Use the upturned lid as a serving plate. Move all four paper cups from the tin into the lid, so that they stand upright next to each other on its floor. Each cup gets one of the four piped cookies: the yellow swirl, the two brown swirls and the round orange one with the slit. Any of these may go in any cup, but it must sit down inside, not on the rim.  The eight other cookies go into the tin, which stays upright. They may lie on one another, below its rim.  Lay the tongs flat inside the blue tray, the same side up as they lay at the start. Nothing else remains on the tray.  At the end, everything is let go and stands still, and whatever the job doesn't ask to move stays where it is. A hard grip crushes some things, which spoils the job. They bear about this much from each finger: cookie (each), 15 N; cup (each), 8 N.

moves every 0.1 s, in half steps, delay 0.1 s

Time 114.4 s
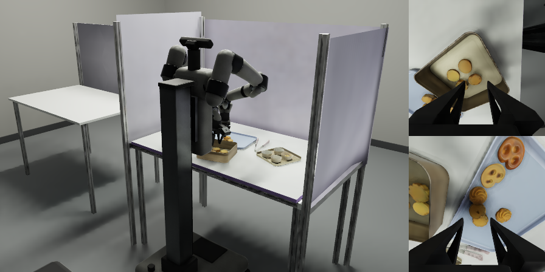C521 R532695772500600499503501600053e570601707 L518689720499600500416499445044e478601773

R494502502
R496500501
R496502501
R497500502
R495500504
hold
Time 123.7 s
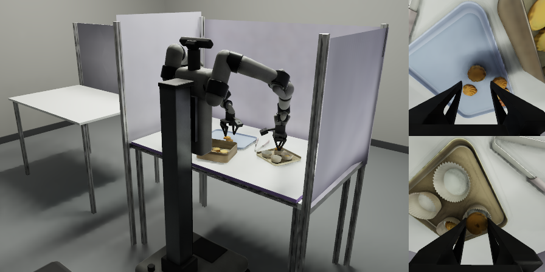C521 R606700732499600499503501600040e587590668 L540696774500600500413500451056e478584773

R500500500499498498508 L501536494498502501500
R500478500499500498505 L501538494
R500460500 L499528496
R500452500 L498518501
R509464495 L497512502
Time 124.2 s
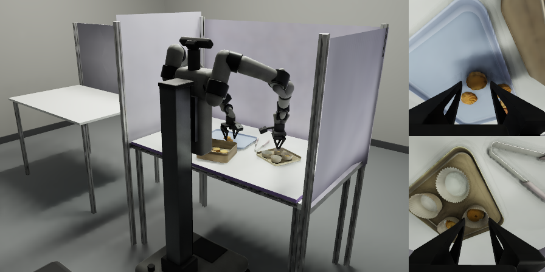C521 R605697733499600500502500600047e587589668 L541702773499600499412499452056e479589773

R504474492 L497510502
R498478491 L497512502
R501476494500500500500 L496512501
R505476496 L497510500
R502482493 L498508501
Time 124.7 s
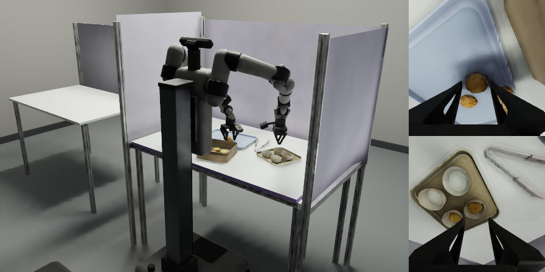C521 R606691733500600500502500600047e587585666 L541704773500600499412499452056e480590773

R498486494 L497508502
R498486494 L495506504
R499486493 L497506502
R499486493 L497506502
R499490493 L497506502
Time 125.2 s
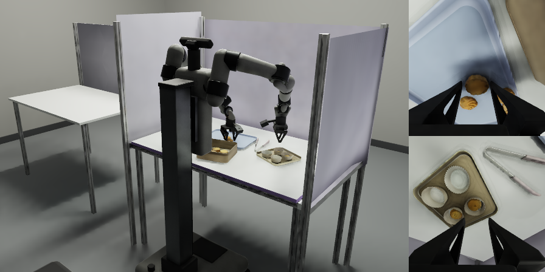C521 R606688734500600501503499600047e587583664 L541705773500600499412499452056e480591773

R498494491 L497504502
R497496492 L497504502
R497496492 L497504502
R498496494 L497502502
R499498493
R501498494
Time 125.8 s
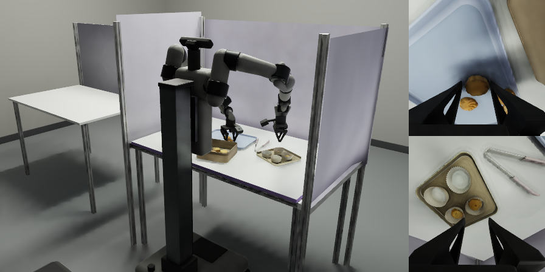C521 R606687733500600501503499600047e587582664 L541706774500600499412499452056e480592773

hold
hold
hold
hold
L500500500500500500485
L497502500500500500485
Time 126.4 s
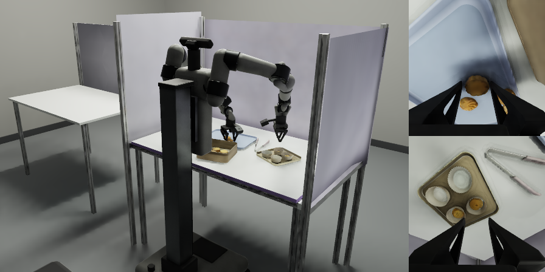C521 R606687733500600500503500600047e587582664 L541706774500600499412499452053e480592773

L498502501500500500491
hold
hold
hold
L500472503
L501442507
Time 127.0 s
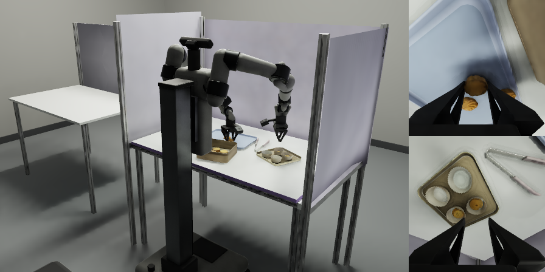C521 R606687733500600500503500600047e587582664 L541705774500600500412500452043e480591773

L503424510
L504424515
L502454506
L506478501
L503496495
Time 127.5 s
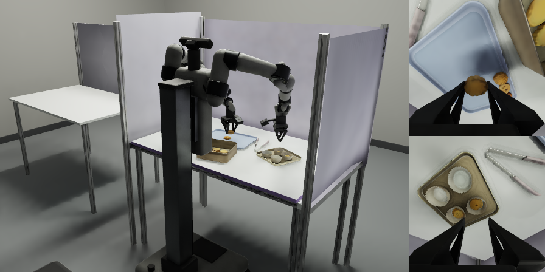C521 R606687733500600500503500600047e587582664 L541692777500600501412500453043e477581773

L501498492
L501498492
L501498492
L501498494
hold
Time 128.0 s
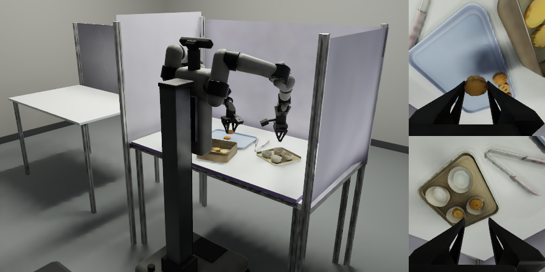C521 R606687733499600500503500600047e587582664 L541692776500600500412500453043e477581773

hold
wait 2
L497492487
L493484472
L489484455
L486488447
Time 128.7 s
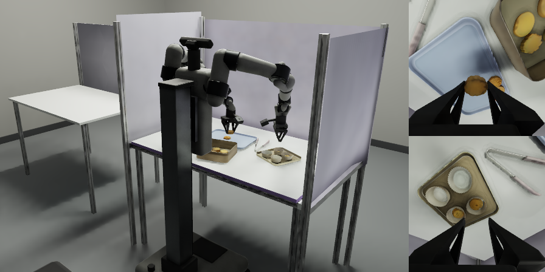C521 R606687733499600500503500600047e587582664 L541690770499600498412499453043e476580773

L479498438
L477502436
L479502438
L480502437
L479506432
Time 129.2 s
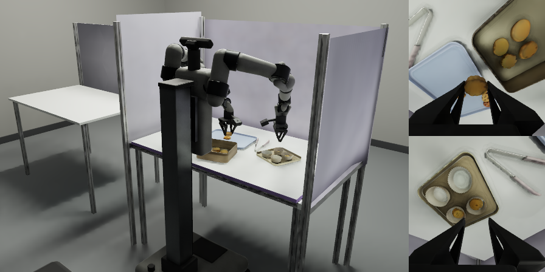C521 R606687733499600500503500600047e587582664 L537688755500600499412500452043e477579772

L479508432
L478512431
L478514431e511548504
L482518443500500500500e509550505
L489522455
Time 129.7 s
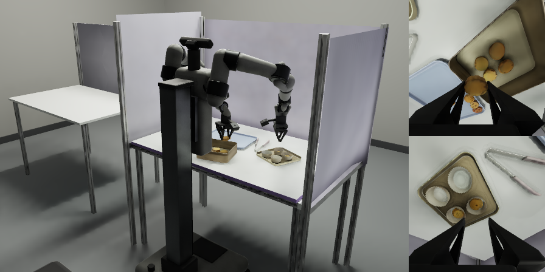C521 R606687733499600500503500600047e587582664 L531690739499600500412499452043e479585773

L501530482
L501538492
L501540502
L497534502
L497528500
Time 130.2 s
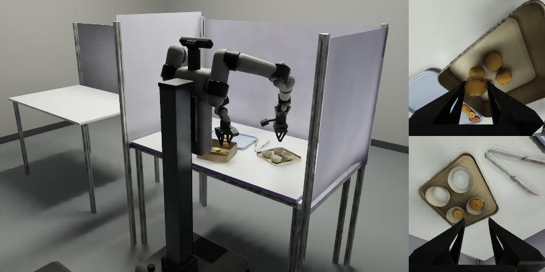C521 R606687733499600500503500600047e587582664 L531696734499600499413499451043e481593773

L500524503
L500522503
L498518501
L498518501
L500516503
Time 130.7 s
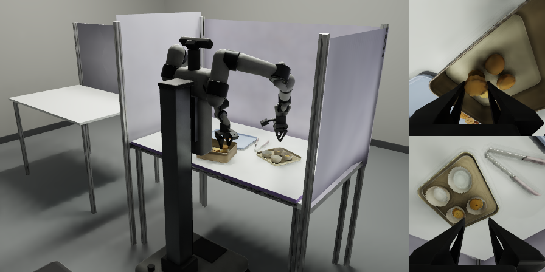C521 R606687733499600500503500600047e587582664 L531700734499600499413499451043e482597772

L500516503
L500516503
L497512502
L497508502
L498506501
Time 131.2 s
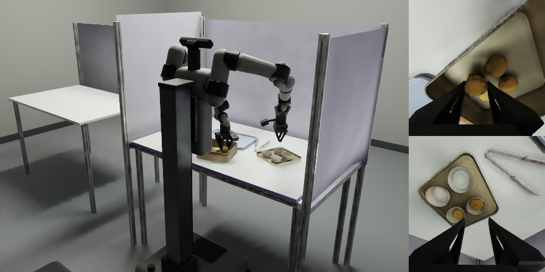C521 R606687733499600500503500600047e587582664 L531702734499600499413499451043e482598772

L500506503
L500506503
L498506504
L497504502
hold
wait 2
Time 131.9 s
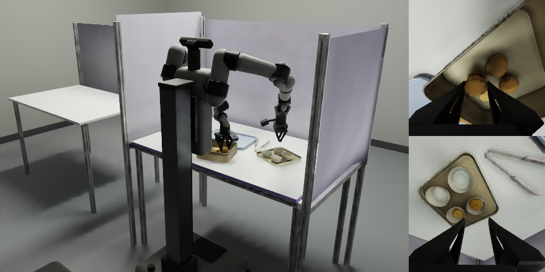C521 R606687733499600500503500600047e587582664 L531703734500600500413500452043e482598772

L500502500503500500507
L501502502503500500507
L500490500501500502505
L498480501
L500474503
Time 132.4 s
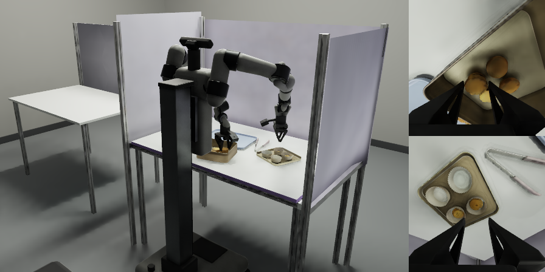C521 R606687733499600500503500600047e587582664 L531702734500600501412500452049e483598772

L500472500
L500472503
L503470500
L503470500
L504470502
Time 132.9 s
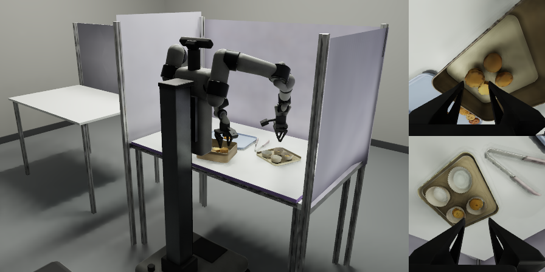C521 R606687733499600500503500600047e587582664 L530697734500600501412500453049e482594772

L502474499500500500500
L500476497
L499480496500502500500
L499482496
L496484495500502500500
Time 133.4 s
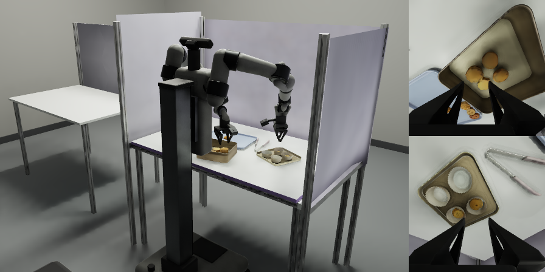C521 R606687733499600500503500600047e587582664 L530693733500600501412500453049e481591773

L494486492
R474502516500496500500 L490486490500502500500
R448504528500490500500 L489486486500504500500
R430506538500486500500 L490488487
R428504542500486500500 L486492488501502502500
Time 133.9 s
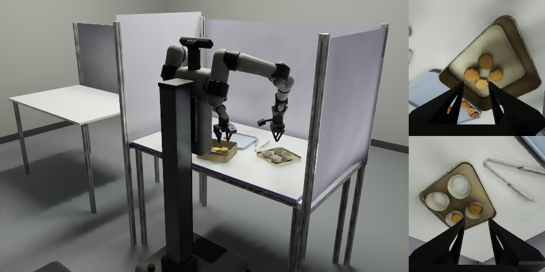C521 R600688735499600500500500600047e587582665 L529690731501600500410501456049e480590773

R434502540500486500500 L484494487501502502500
R436504538500486500500 L486496486501504502500
R433504538500486497500 L486498486
R430506538500486497500 L486498486
R432504539500486500500 L488496484500504500500
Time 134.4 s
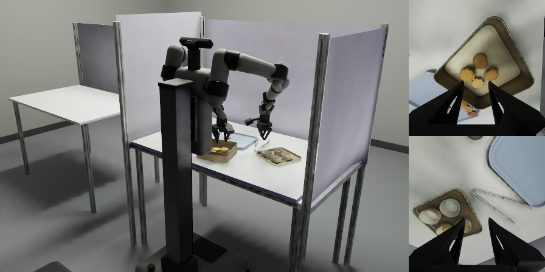C521 R583689743499600499489500599047e586584671 L526689729500600501410501457049e480590773

R434504540500488500500 L485498481
R433504538500488500500 L488498484
R429506536500486500500 L490498485500502500500
R429508536500486500500 L486498483
R429508536500486500500 L486498483498504501500
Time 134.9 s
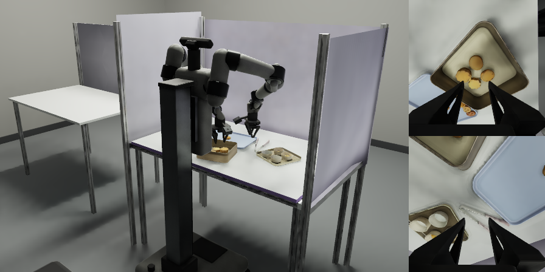C521 R568689753500600500480500598047e584587680 L523689726501600502409501459049e480591773

R429506536500486500500 L488498484
R427508533500486500500 L489498486
R429510533500486500500e487532538 L492498486
R429510533500486500500e486534537 L489498486498504501500
R428512532500488503500 L489498486
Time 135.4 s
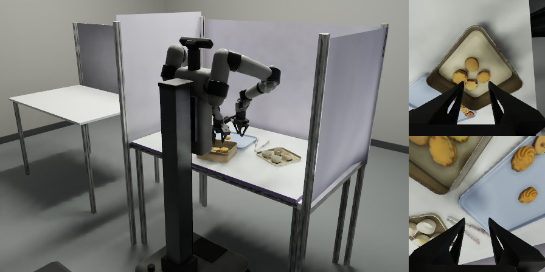C521 R553690760501600499468502595047e581591690 L521689724500600501408501460049e480592773

R429504539501488502500 L491498489
R434504540501490502500 L494498489
R436506538501490502500 L494498489
R437506537500490500500 L493498488
R442506533500490500500 L493498491501502502500
